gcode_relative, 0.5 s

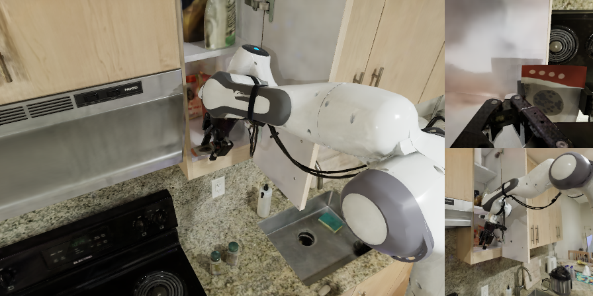R 661 146 686, 21 30 -93, -97 -7 -23, 56. Camera -60 385 1276, 74 -29 -61, -37 -93 0

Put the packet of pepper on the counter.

G91 G1 X-0.1 Y-0.1 Z0.7 A0.0 B0.0 C0.0 S16.3
